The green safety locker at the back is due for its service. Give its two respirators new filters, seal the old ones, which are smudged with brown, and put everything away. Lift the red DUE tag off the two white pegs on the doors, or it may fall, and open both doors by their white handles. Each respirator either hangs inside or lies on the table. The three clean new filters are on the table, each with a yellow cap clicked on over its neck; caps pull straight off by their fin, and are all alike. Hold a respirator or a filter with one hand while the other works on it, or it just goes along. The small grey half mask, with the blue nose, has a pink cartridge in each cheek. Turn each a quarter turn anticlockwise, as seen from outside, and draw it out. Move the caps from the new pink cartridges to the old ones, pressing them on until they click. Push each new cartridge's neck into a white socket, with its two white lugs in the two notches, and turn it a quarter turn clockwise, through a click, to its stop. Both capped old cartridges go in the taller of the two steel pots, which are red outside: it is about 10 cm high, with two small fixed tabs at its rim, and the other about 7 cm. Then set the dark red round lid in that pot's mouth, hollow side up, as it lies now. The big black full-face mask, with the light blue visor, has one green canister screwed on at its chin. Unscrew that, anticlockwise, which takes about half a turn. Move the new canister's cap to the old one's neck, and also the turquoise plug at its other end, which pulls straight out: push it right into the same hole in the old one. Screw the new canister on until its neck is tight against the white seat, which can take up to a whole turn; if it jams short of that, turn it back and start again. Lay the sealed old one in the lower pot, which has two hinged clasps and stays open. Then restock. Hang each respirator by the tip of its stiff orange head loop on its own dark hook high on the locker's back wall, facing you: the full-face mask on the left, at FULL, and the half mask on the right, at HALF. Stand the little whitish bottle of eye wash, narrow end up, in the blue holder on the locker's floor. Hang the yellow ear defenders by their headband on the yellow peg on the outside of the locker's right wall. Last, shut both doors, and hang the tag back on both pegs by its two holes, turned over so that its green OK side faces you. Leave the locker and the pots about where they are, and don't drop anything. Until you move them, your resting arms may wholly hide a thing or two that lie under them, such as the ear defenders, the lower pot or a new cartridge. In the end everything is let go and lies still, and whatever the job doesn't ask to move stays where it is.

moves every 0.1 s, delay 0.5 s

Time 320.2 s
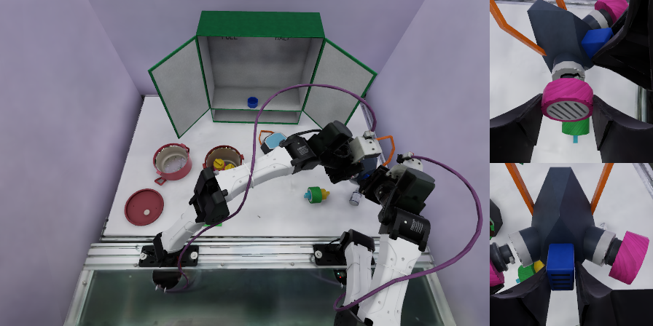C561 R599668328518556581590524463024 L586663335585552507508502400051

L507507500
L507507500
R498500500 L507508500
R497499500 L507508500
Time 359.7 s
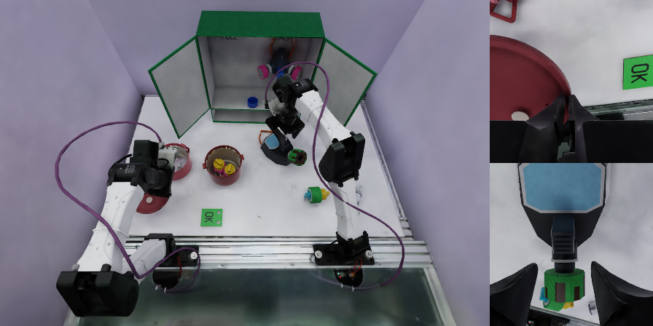C561 R542688381492599511581500558059 L439684326508593535598500478007

R501518498503502504500 L561484524498526500494
R499514502506502505500 L557494529499525500494
R496510508508502506500 L555501532498525500494
R494508508507501505500 L545511530499520499494
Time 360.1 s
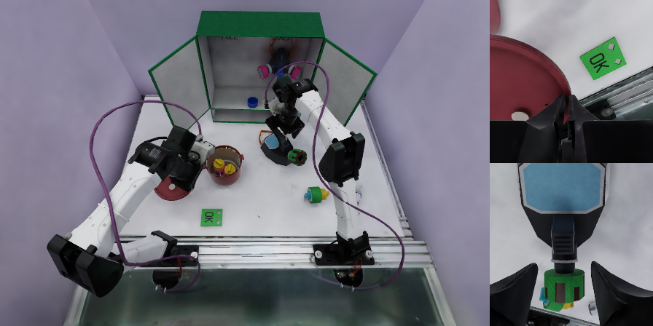C561 R542689382492599512581500558059 L461676328519595526583498445007

R494507507506501504500 L538515530500516498494
R495502504504501503500 L524514521501510497494
R497500501503501503500 L516508516501506496494
R498497499502501502500 L511500510502504495494
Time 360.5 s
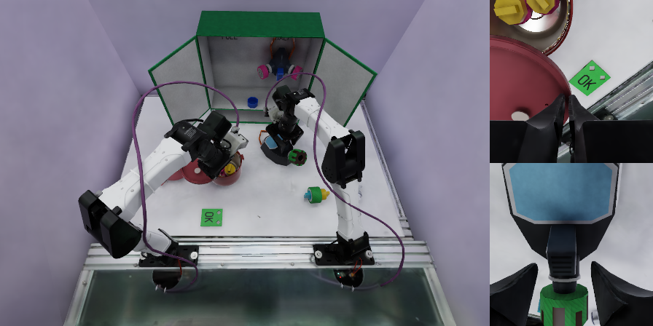C561 R543698380492599509582501558059 L481674337523596518566499425007

R499498497 L508496506501502495494
R499496496 L506496504501501496494
R500496496 L505496502500501497494
R500496495 L504497502
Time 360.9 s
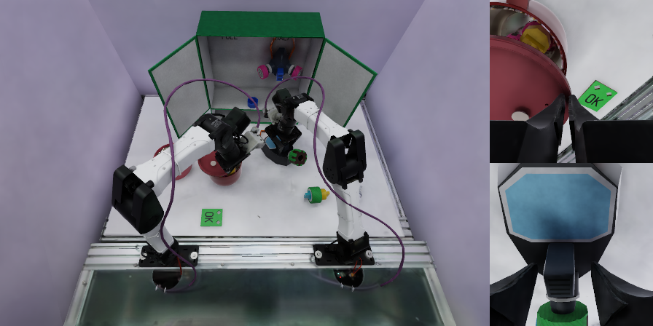C561 R541702383489598514582501558059 L490681344523597513554498416007

R500496495 L503497501
R500495495 L503497501
R499494497 L503497501
R499494499 L502497501
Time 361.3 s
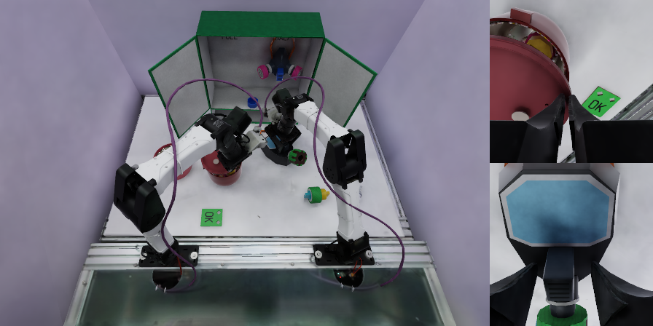C561 R541702383489598515582501558059 L492682346525596514552499415007

R498496500 L501497502
L500499501
hold
hold
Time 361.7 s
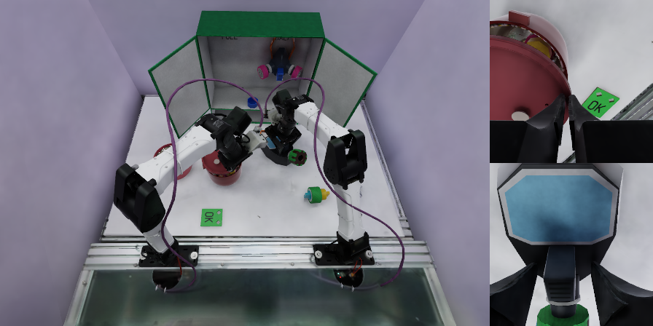C561 R541702382489598514582501558059 L492682346526596513551498414007

hold
R500501500500500500460
R500501500500500500460
R500501500500500500460
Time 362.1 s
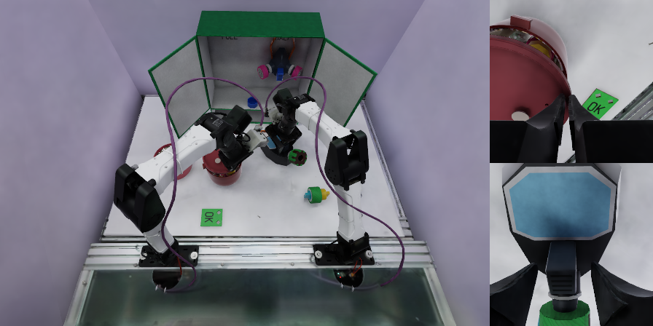C561 R541701382488598515582501557059 L493681346528595513551497414007

R500501500500500500475
R500501500500500500475
R500501500500500500475
hold
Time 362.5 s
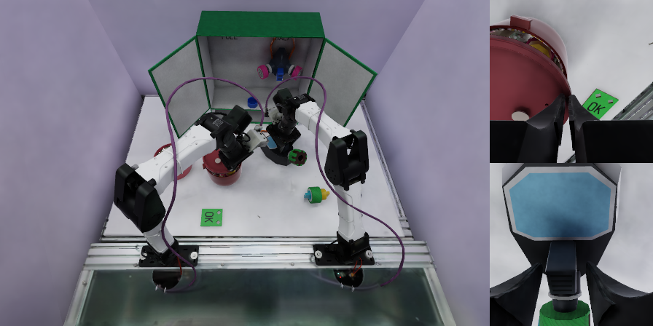C561 R541701382488598515582501557048 L493681346528595513551497414007

hold
hold
hold
L499503500
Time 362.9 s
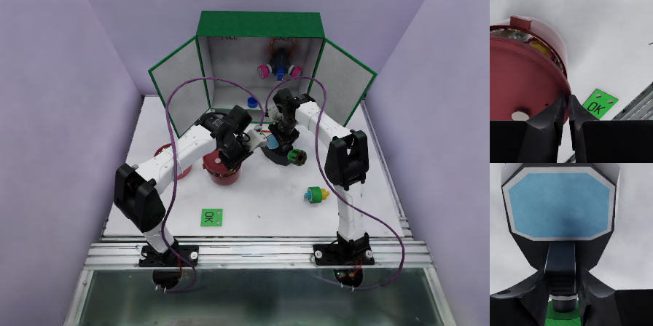C561 R541701382488598516582501557026 L493681346528595513551497414007

L499505502
L499509503
L499512504
L499512503
L500512502
L500512502
L501512502
L501512502
L501511502
L501508502
